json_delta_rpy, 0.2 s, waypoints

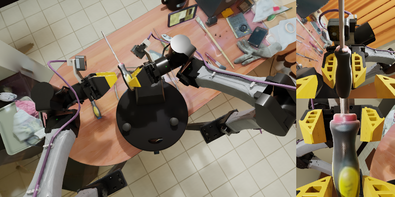R 306 -8 272, -3 100 -1, 48 0 -87, 30. L 340 41 297, 2 -100 0, -49 -1 87, 64. Camera 148 10 775, 16 -8 -98, -44 -90 0

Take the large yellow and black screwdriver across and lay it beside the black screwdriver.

{"right": {"position": {"x": 0.4, "y": -0.7, "z": 0.9}, "rotation": {"roll": 0.3, "pitch": -0.6, "yaw": 0.0}, "grip": 0.00}, "left": {"position": {"x": -0.1, "y": -17.3, "z": -3.4}, "rotation": {"roll": 0.0, "pitch": -0.5, "yaw": 1.1}, "grip": 0.70}}
